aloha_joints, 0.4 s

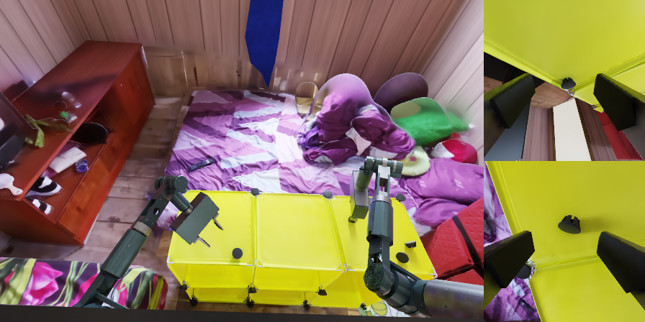R joints -69 100 118 -74 -29 83 81, 568 -442 76, 1 -21 -98, -97 22 -5, 67. L joints -98 -112 106 -78 -12 92 -71, 448 98 72, -17 -47 -87, 80 -58 16, 67. Torso joints 136. Base. Camera 108 -1 878, 66 0 -75, 2 -100 2
[-1.705, -1.947, 1.847, -1.360, -0.204, 1.601, -1.245, 0.83, -1.212, 1.749, 2.062, -1.286, -0.514, 1.445, 1.408, 0.84, 0.136, 0.000, 0.000, 0.000]

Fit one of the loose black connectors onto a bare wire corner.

[-1.799, -1.963, 1.861, -1.116, -0.364, 1.552, -1.411, 0.77, -1.098, 1.701, 2.056, -1.061, -0.593, 1.490, 1.761, 0.77, 0.136, 0.000, 0.000, 0.000]
